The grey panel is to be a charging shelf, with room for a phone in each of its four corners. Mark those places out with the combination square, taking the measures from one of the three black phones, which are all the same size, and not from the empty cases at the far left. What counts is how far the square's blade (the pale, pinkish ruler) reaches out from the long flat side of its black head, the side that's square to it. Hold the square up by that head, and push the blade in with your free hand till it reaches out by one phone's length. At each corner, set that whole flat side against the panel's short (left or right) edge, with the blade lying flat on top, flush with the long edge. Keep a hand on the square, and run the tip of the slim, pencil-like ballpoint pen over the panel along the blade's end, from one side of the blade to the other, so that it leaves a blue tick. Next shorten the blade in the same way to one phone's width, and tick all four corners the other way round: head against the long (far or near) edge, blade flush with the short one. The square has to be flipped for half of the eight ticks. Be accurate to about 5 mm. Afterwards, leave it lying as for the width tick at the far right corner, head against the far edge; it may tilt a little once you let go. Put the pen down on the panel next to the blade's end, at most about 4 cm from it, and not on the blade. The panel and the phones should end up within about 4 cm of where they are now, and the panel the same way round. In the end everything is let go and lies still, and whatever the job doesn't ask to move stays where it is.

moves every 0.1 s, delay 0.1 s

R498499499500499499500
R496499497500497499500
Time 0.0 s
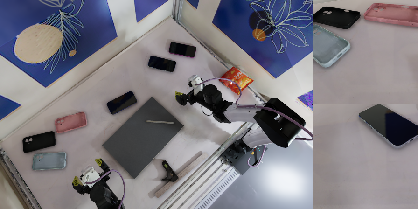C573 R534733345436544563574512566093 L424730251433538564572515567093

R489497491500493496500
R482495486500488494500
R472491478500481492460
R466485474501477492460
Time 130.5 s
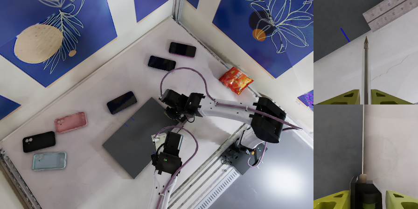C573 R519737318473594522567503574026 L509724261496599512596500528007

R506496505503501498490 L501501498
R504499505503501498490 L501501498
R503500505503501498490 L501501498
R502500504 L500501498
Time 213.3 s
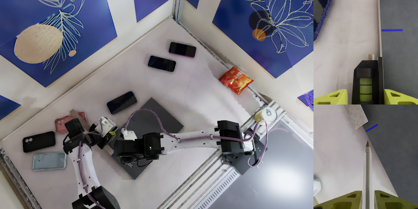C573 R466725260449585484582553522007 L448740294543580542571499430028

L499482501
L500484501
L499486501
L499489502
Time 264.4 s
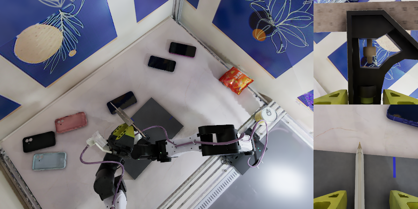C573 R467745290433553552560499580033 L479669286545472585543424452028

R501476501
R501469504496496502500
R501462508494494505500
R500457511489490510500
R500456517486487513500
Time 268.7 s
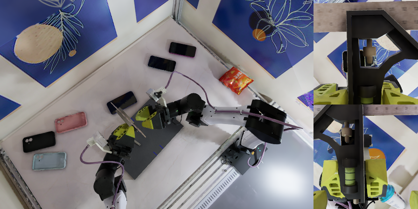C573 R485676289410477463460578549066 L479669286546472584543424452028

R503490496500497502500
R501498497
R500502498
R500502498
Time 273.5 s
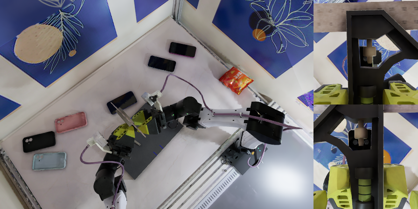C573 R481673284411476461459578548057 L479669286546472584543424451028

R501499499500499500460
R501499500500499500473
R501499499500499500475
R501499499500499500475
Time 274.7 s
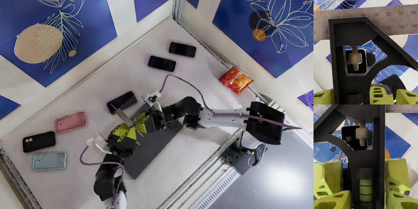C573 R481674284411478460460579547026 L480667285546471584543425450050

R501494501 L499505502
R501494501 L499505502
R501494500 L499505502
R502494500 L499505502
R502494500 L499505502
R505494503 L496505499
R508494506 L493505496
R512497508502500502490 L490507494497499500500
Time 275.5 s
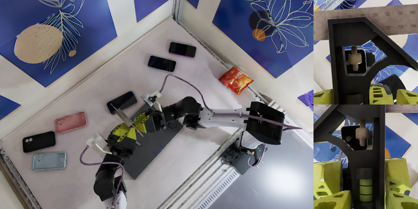C573 R481674284411478460460579546026 L479667285546471584544425450051

R517498512504501502490 L486508492496498501500
R522505510509500500490 L487514493493496503500
R526509506513498498490 L490519497490494506500
R530512501520496496490 L492528502485490508500
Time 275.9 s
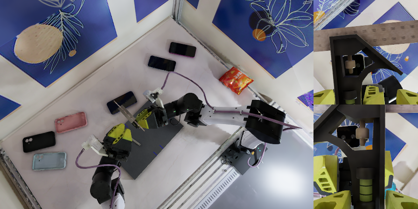C573 R484678288410481460462579548026 L476667284543472586547426452051

R532515497524495495490 L490536507481486509500
R533522495527493492490 L487545509478483509500
R533531495527491490490 L486551511476481509500
R532538496526490487490 L488556511475481510500
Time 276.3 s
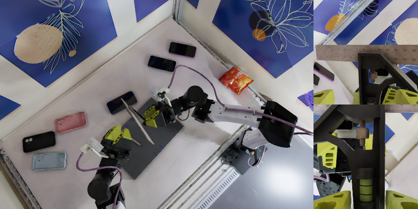C573 R491680290411494455464570562026 L473670285533485593560428467051

R532540496525489486490 L489557510475481510500
R532535495525487486490 L489555508476480511500
R534529493526486488490 L489552506477480512500
R537526491525484489490 L489549504478480513500
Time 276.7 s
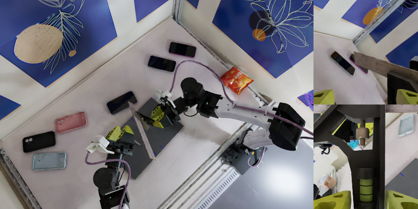C573 R497693292415519451469558575026 L471684288516507598571430493051

R540527488523482488490 L488545502479480513500
R540527488522482487490 L488543502479480513500
R540529490521482486490 L488543502480479513500
R539534490520482485490 L488543503480479513483
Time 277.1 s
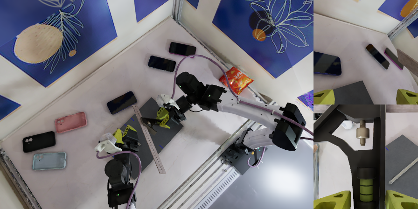C573 R504698293424540449464539585026 L470696289496526596578441519051

R540538491518482483490 L488546504479479513483
R540537490517482483490 L487549503478479513491
R540533490516482484490 L488548501479479514500
R539529489515482485490 L489549499479479514500
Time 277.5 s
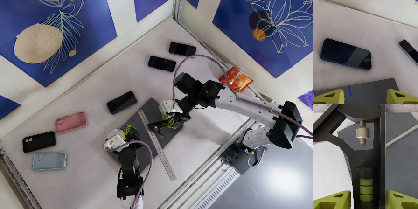C573 R511708294437561453456522587026 L469707290475540588579456542034

R538527489515481485490 L490549497479479514500
R537526488514481485490 L491548496480479513500
R536525486514481485490 L491547495481479513500
R536524485512482485490 L492544493483480511500
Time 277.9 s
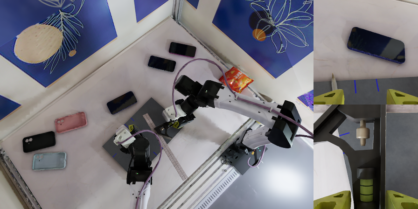C573 R518715296449577461446506584026 L468720292455550574575477562034

R536523486511483485490 L492541492485482510500
R532518485505487487490 L493530491489486506500
R533517484503489487490 L494527491491488505500
R533517482501490487490 L495525492492489504500
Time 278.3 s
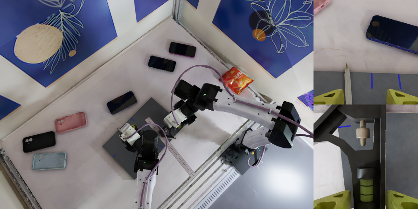C573 R520719298458586471436494576026 L467729291441553561568491573034

R532516480499492487490 L497524493492492503500
R531513480497493488490 L499525493493494502500
R529510480496494489490 L499524492494495502500
R529509480495495490490 L499524494495495502500
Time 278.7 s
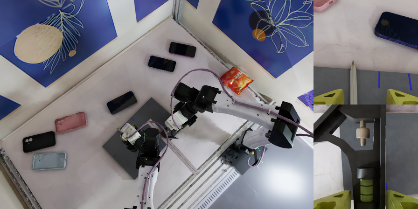C573 R522722298462589475432491572026 L466732291437553556564496577034

R529509479494495490490 L500524494495496501500
R528508479494495490490 L500520496496496501500
R527506480494496491490 L500518496497497500500
R526505479494496491490 L500519497497497500500
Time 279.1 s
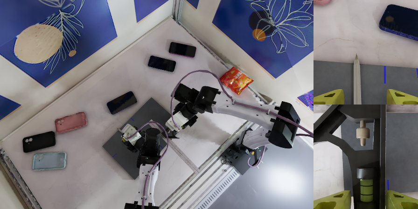C573 R523723299464591477430491571026 L466736290435554554563499578034

R526505479493496491490 L501518497498497500500
R526504479493497491490 L501517497498497500500
R526504479492497491490 L501514498499497500500
R524503480493498492490 L500512498499497500500
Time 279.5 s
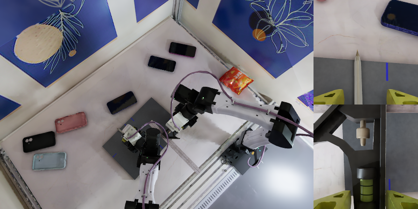C573 R524724298466591477429491570026 L466737290435554553563500578034

R520500483493498493490 L500512498
R515499487494499495490 L500512498
R510499491495499496490 L501510498
R506500493496500497490 L501505499
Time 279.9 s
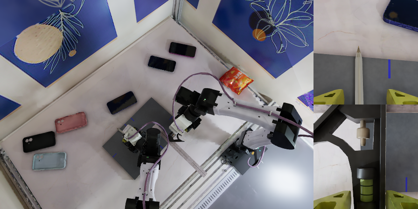C573 R528724295471592474428497569026 L466740289434555551562500579034

R503500496497500499490
R501499498
hold
L499502499
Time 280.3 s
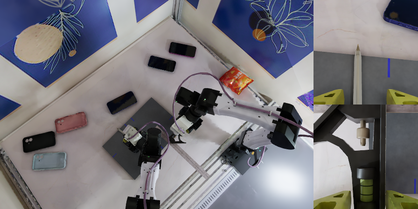C573 R529724293472592471427500569026 L466740290434554551561499580034

L500502499
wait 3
L498502498
L497503497
L496505496499498500500
L494508496
L494508495
L495509496
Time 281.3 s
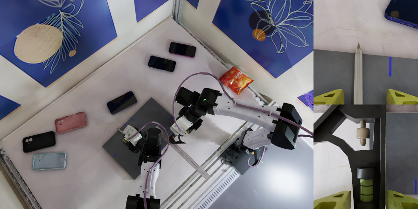C573 R529724293472591470427500569026 L466741289433555550560500580034

L496508497
L495510497500498500500
L496509497
L496506498
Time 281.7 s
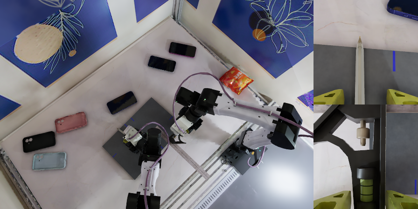C573 R529724293472591470427500569026 L466744289433556549560502580034

L496503499
L496503498
L497503498
L497503498
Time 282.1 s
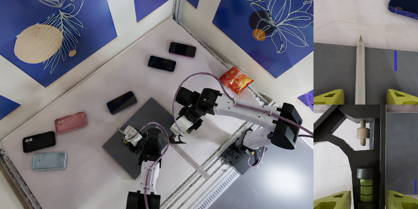C573 R529724293472591470427500569026 L466744289433555549560502580034

L497503498
L497503498
L497503497
L497503497
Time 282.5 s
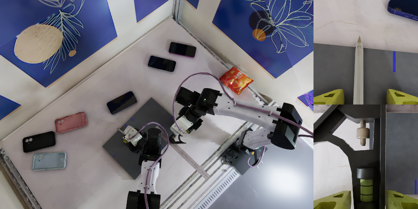C573 R529724293472591470427500569026 L466744289433555550559500580034

L497503497
L497503497
L497503497
L498503497
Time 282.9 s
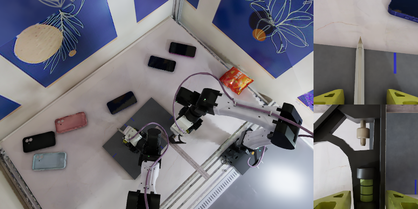C573 R529724293472591470427500569026 L465744289432554550559499581034

L499503497
L500503497
L500503497
L500503497
L500503498
L500503498
L500503498
L500503498
L500502498
L500503498
L500503498498501500467
L501502498499501500467
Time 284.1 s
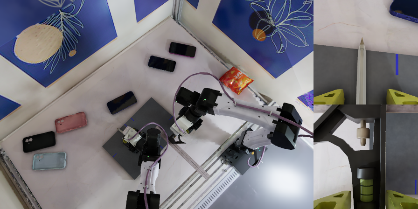C573 R529724293472591470427500569026 L465744289431554549558500581024

L504501501499502499487
L505502501499502499494
L505501501499502499494
L504501501499502499494
L504496501
L504492501
R498501498 L503485499
R497502497 L503478497499502498494
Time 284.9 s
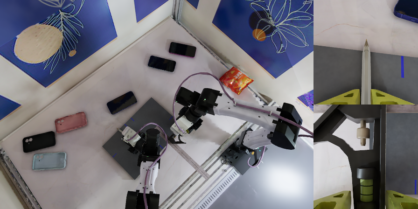C573 R529724293472591470427500569026 L464744288431554549558500582007

R492505490 L501473488499504494494
R486508482 L499468481500505491494
R479511472500500499490 L495466475501506488494
R475514469 L493463476502507486494
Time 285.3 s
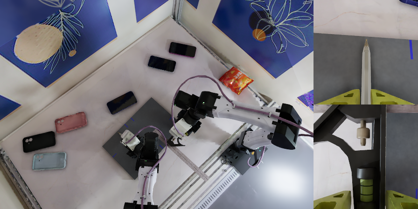C573 R527725289472591470425499566026 L465743282439563547562501579007

R477515477501503498490 L495465485504506488494
R476519479501505497490 L498467488504507487494
R474522480502506496490 L500469489503508486494
R474520480502506497490 L500471489502508487494
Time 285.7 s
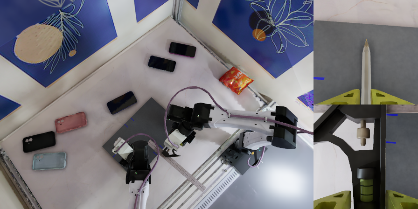C573 R521726279472591468423499564026 L463738272453574547565493575007

R470518477502506498490 L500469490502508487494
R466516477503506499490 L502471490502509486494
R465513481503506500490 L501472492502509488494
R461511479503506502490 L501470492502509487494
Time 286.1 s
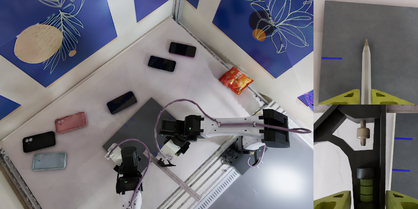C573 R516731268477592467423503563026 L463736265469584545567486572007

R459509478503507503490 L503469493502510485494
R462508482503506503490 L502468499504509488494
R462508480502506502490 L502463502505509487494
R463508482503506502490 L503462502505510486494
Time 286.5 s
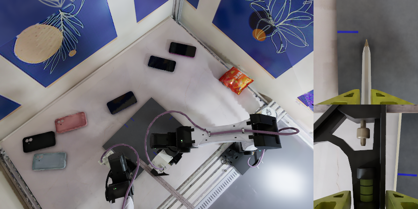C573 R509734260477592468423503564026 L464735257488591539568479571007

R467506487503506502490 L501463505507508490494
R469506487503505503490 L501464504506509489494
R472506490503505503490 L503466503505509489494
R473506493503505503490 L500466506506508492494
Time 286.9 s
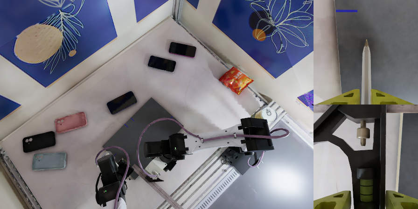C573 R504735254477592468424503564026 L466732253506593535567470568007

R475509493503505503490 L499471506506508493494
R476511495503505503490 L501476504504508493494
R477511496503504503490 L499478505504507494494
R478512498503504503490 L497480508505506496494
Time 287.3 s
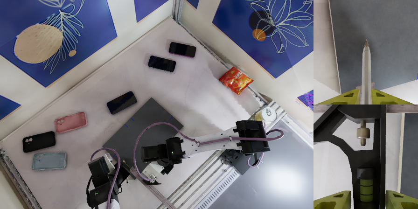C573 R502736251478592468424504565026 L467728251519592534566463566007

R479511500503504504490 L497482509505505498494
R479511501503504504490 L496482510505504499494
R480512501503504504490 L494482511506504500494
R482513501503503503490 L493482512506503501494
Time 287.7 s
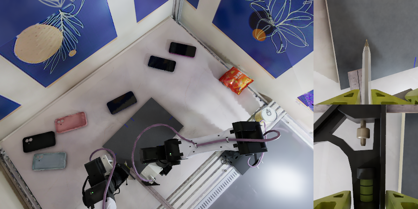C573 R500738250477592468425504566026 L468727249526591531565460565007

R484513501503503503490 L492483512506503501494
R485511502503503503490 L492484513507503502494
R486510502503503503490 L492485513507502503494
R487510502503503502490 L492485514507502504494
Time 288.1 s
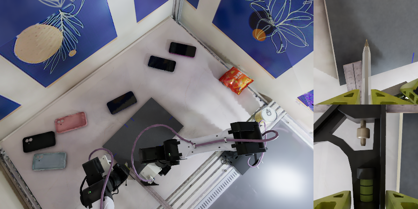C573 R499739250476592468425503566026 L468727249530591530564458564007

R488510502503503502490 L492485514507502505494
R488510502503503502490 L492487513507501504494
R488510502503503502490 L495492508505501503494
R490509502503503502490 L496495505503500502494
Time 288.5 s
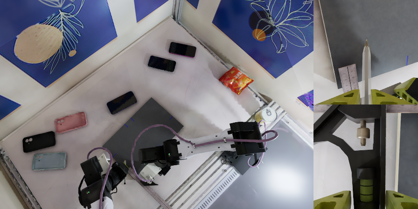C573 R498740250476592469425503566026 L467724251529590532566457562007

R492504501502502502490 L497496504503500502494
R494500501 L497496503
R496498500 L498497503
R498499500 L498497503
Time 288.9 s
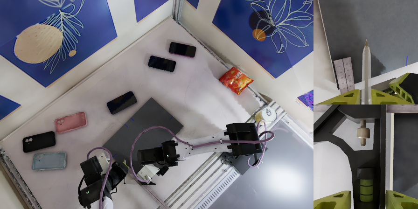C573 R497742251474592471426500568026 L467724251528590533566457561007

L498497502
L499497502
L499498501
hold
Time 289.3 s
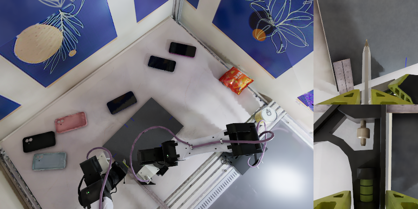C573 R496742251473592472427500568026 L467723252528590534566456561007

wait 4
R500500500
R500502500
R500505500
R500508500
R500508500
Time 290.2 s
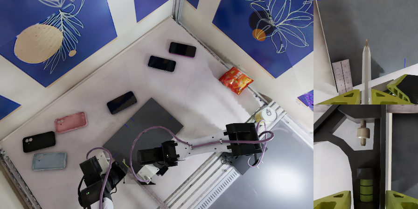C573 R496742251473592472427500568026 L467723252527590535567456560007

R501508500
R503507501
R504506501
R505506501 L500502497
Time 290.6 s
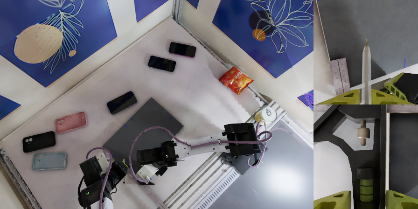C573 R495743250472592471427499568026 L467723252527590535567456560007

R505506501 L501505495
R506506501 L501509489
R506506501 L502515483498499500494
R505505501 L502517481
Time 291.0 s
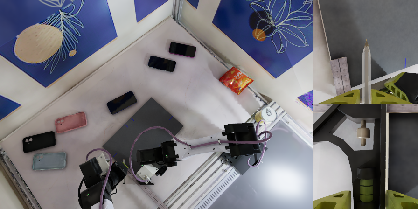C573 R495743250472592471427499568026 L466724251527590536566456561007

R503503501 L501517483
R499501503 L501517489
R498502503 L501517493
R498502503 L501513496
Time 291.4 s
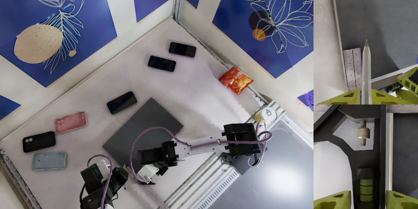C573 R496744251473592472427500568026 L467728246527590535565457562007

R497500502 L501512497
R496499503 L501512497
R495498504 L502514496
R494497504 L502512496
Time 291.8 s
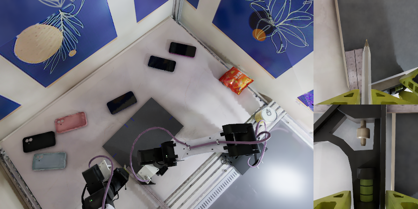C573 R496745251474592472426500568026 L467730246526590535566457562007

R494498505 L502511497
R493498505 L502511497
R493499505 L502510496
R493499505 L502509496
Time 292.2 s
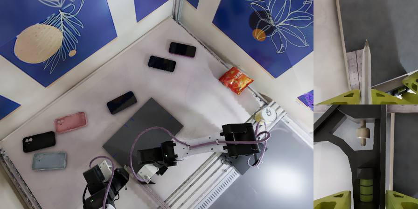C573 R496746251474592472426500567026 L467732246526590536566456562007

R494499504 L502507497
R495499504 L502507496
R496499504 L502507496
R496499503 L503507496
R496499504 L502507496
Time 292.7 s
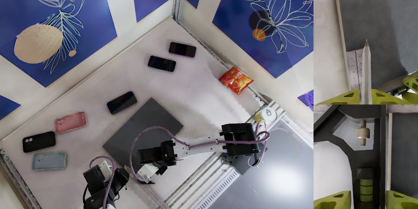C573 R495746251474592471426500567026 L467732246526590536566456561007

R496499503 L502506497
R498499502 L501504498
L500503499
L500503500
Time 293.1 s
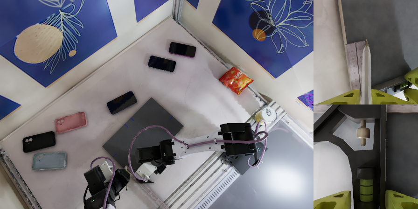C573 R494746252473592471426500567026 L467733245526590535566457561007

L500503500
L500502499
L500502499
hold
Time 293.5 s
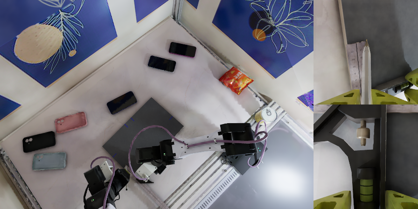C573 R494746252473592471426500567026 L467734245526590535566457561007

hold
L501502499
L501503500
R501500501 L501505500
